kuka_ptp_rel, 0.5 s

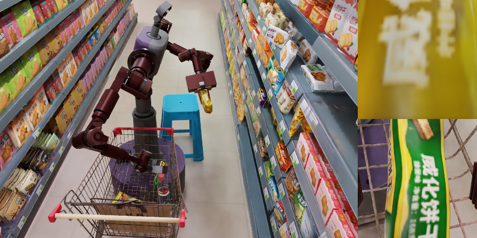R joints 79 -23 -115 -106 -64 -33 70, 150 -356 -389, 17 72 -68, 99 -13 11, 55. L joints 4 101 -14 -104 -42 76 -27, 405 -199 10, 28 -67 -68, -96 -24 -16, 40. Base. Head -8 34. Camera 427 -1716 921, -9 82 -56, 99 11 0

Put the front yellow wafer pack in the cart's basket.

R: PTP_REL {A1 -14.73, A2 24.07, A3 12.27, A4 -11.21, A5 28.81, A6 -2.48, A7 -12.28}
R: GRIP(75.7)
L: GRIP(33.6)
SET_base({forward 0.0, left 0.0, turn_left -0.05})
